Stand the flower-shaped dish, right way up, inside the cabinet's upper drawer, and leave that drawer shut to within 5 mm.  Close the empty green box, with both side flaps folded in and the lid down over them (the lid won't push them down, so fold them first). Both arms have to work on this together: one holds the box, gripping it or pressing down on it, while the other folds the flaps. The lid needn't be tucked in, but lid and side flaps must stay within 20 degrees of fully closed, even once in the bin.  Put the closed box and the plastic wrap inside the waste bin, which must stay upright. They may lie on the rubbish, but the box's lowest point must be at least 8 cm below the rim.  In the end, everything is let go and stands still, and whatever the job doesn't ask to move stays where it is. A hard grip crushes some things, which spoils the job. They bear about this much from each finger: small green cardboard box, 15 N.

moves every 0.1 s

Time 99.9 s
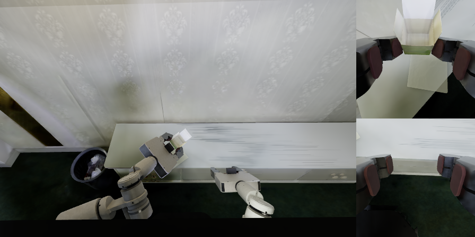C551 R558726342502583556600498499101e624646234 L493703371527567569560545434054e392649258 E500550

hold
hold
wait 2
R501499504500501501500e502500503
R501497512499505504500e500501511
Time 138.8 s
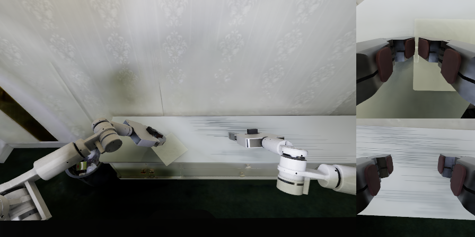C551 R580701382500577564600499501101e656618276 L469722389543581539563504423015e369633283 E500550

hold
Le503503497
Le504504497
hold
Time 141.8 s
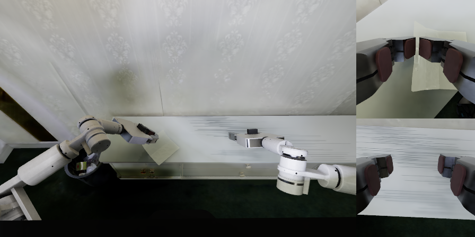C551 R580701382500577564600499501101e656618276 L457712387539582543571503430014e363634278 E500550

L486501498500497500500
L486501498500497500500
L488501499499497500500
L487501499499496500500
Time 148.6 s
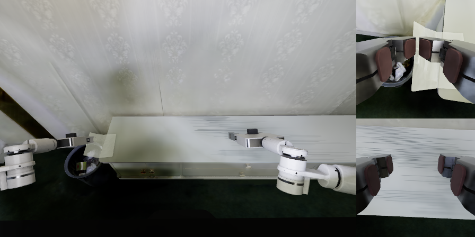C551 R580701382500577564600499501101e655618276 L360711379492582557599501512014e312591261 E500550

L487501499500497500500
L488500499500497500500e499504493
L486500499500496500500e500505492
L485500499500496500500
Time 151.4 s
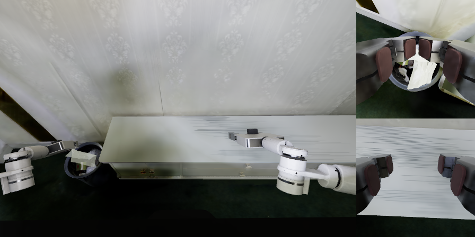C551 R580701382500577564600499501101e656618276 L331727377478582553593500538014e314598256 E500550

L501514500
L500514499
L500513500
L500514500
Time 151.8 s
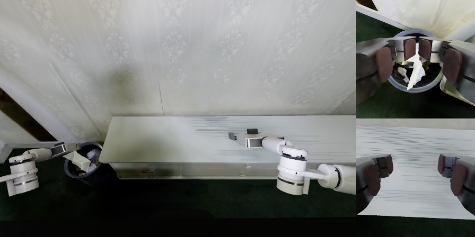C551 R580701382500577564600499501101e656618276 L331732377478582553593500538014e316602256 E500550

L500514500
L500514499
L501514499
L501515500
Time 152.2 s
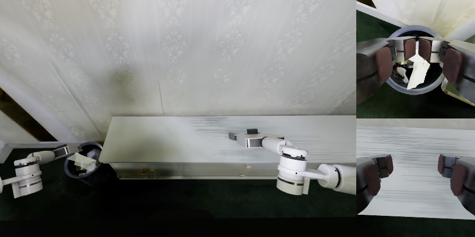C551 R580701382500577564600499501101e656618276 L331738377478582553593500538014e318606255 E500550

L500513500
L500513500
L500514500
L500515499
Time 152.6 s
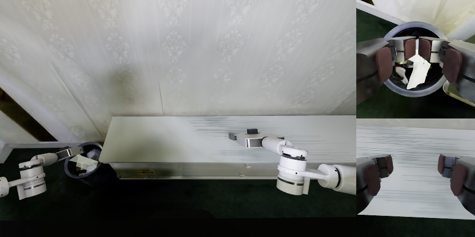C551 R580701382500577564600499501101e656618276 L331744377478582553593500538014e321610255 E500550

L500514500
L501514500
L500513500
L500513500
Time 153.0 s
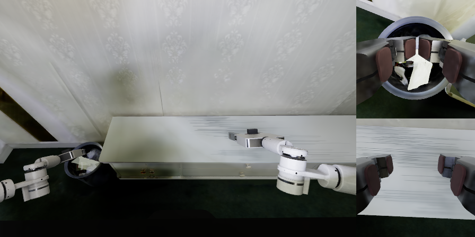C551 R580701382500577564600499501101e656618276 L331750377478582553593500538014e323614255 E500550

L500514500
L500515500
L500515500
L500514499
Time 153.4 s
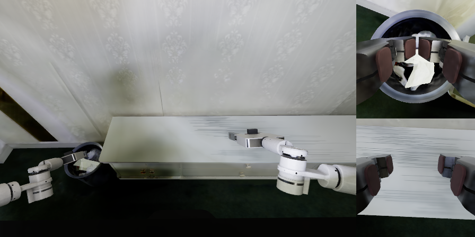C551 R580701382500577564600499501101e656618276 L331755377478582553593500538014e326618255 E500550

L501512499
L500513500
L500514500
L499514499
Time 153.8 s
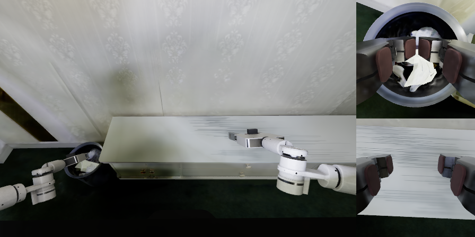C551 R580701382500577564600499501101e656618276 L331761377478582553593500538014e330622255 E500550

L501513500
L501512500
L500511500
L500509500
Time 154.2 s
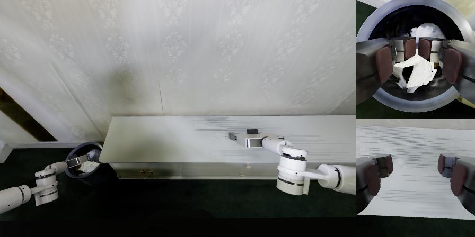C551 R580701382500577564600499501101e656618276 L331766377478582553593500538014e333625255 E500550

L500508500
L500508500
L500508500
L501507500
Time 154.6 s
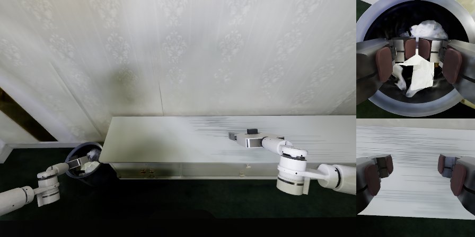C551 R580701382500577564600499501101e656618276 L331769377478582553593500538014e336627255 E500550

L500506500
L500505500
L500505500
L500505500
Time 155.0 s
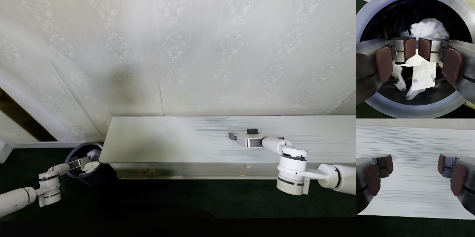C551 R580701382500577564600499501101e656618276 L331771377478582553593500538014e338629255 E500550

L500504500
L500504501
L500503500
L500503500
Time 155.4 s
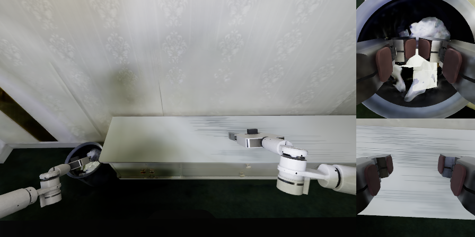C551 R580701382500577564600499501101e656618276 L331773377478582553593500538014e339630255 E500550

L500503500
L500503500
L500503500
L500503500
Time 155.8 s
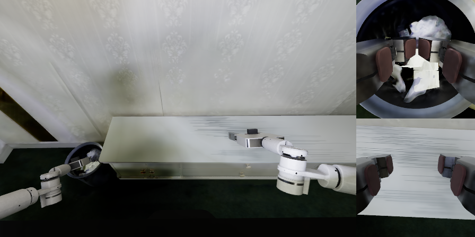C551 R580701382500577564600499501101e656618276 L331774377478582553593500538014e340630256 E500550

L500503500
L501503500
L500502500
L500502500
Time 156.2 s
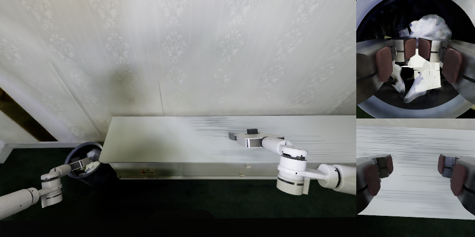C551 R580701382500577564600499501101e656618276 L331775377478582553593500538014e341631256 E500550

L500503500
L500503500
hold
hold
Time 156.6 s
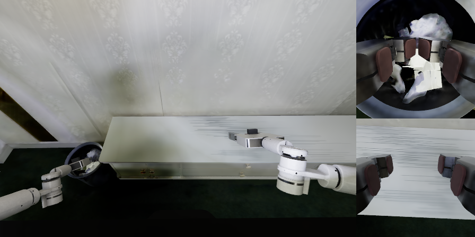C551 R580701382500577564600499501101e656618276 L331775377478582553593500538014e341631256 E500550

hold
hold
L500500500500500500540
L500501500500500500540
L500501500500500500540
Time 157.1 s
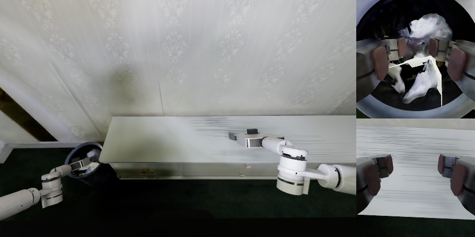C551 R580701382500577564600499501101e656618276 L331775377478582553593500538064e341631256 E500550

L500500500500500500540
L500500500500500500529
L500501500500500500512
hold
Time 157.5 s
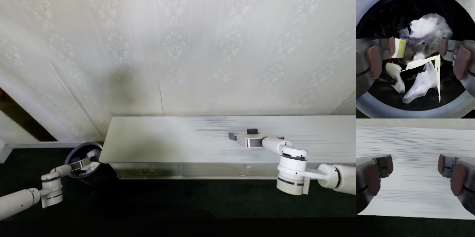C551 R580701382500577564600499501101e656618276 L331775377478582553593500538102e341631256 E500550

hold
hold
hold
hold
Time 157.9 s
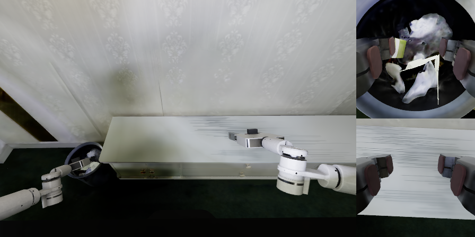C551 R580701382500577564600499501101e656618276 L331775377478582553593500538101e341631256 E500550

L500494499
L500488499
L500487498
L500492498
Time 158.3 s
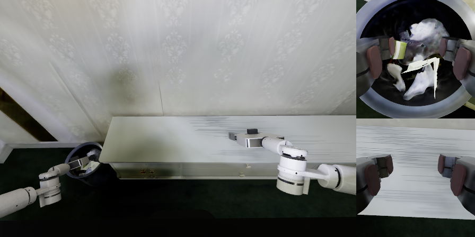C551 R580701382500577564600499501101e656618276 L331771377478582553592500538101e337629255 E500550

L501492500
L499488499
L499486498
L500492499
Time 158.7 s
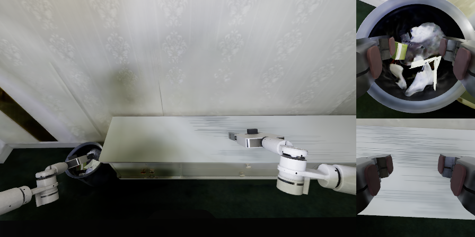C551 R580701382500577564600499501101e656618276 L331766376478582553592500538101e333625254 E500550

L500492499
L500488498
L500487498
L500492499
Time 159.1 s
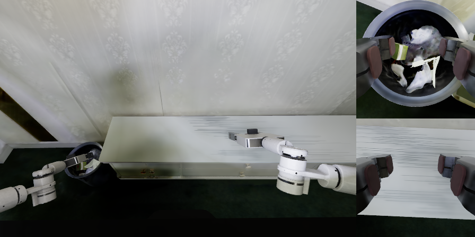C551 R580701382500577564600499501101e656618276 L331761376478582553592500538101e330622254 E500550

L500492499
L499488498
L500487499
L500492499
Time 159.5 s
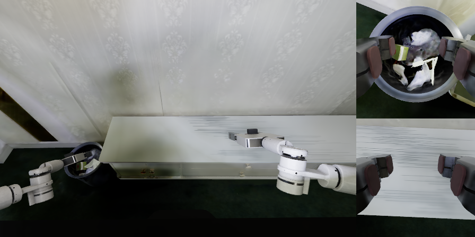C551 R580701382500577564600499501101e656618276 L331757375478582553592500538101e327619253 E500550

L499492499
L500489498
L500487499
L500492499
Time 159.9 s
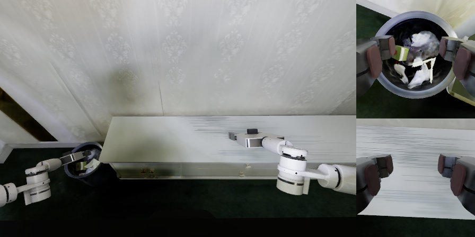C551 R580701382500577564600499501101e656618276 L331752375478582553592500538101e325616253 E500550

L500497499
hold
hold
hold
